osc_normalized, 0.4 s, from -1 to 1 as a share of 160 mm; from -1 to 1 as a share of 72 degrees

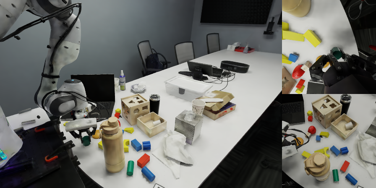R 313 41 31, 0 0 -100, -91 41 0, 38. Camera 124 -655 630, 57 69 -44, 76 -64 -1

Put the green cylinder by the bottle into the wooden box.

[0.001, 0.000, 0.000, 0.000, 0.000, 0.000, 0.99]
